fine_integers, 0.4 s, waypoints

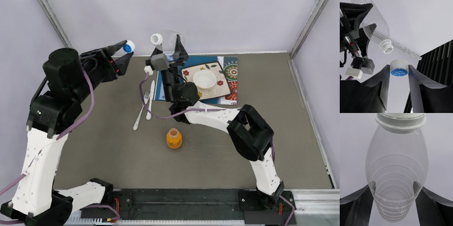R 435 46 406, 78 14 62, -10 -94 34, 62. L 298 158 508, 91 -35 -22, 35 34 87, 29. Camera -162 10 959, 50 5 -86, 1 -100 -5
43515,4599,40639,12189,3887,26032,6179,29810,15771,50750,12303,13503,5270,2927

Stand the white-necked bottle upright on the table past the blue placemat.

48240,6140,46656,5071,6000,26575,2153,29805,15774,50755,12309,13483,5266,1790
